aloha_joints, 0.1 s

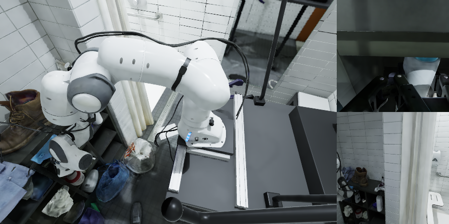R joints 19 72 4 -85 -144 131 -16, 721 209 163, 91 -11 -39, -12 -99 -2, 38. Camera 14 428 997, 14 -59 -80, -97 -23 0
[0.338, 1.260, 0.067, -1.484, -2.509, 2.292, -0.282, 0.43]

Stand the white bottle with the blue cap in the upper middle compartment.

[0.329, 1.277, 0.067, -1.445, -2.477, 2.333, -0.332, 0.00]
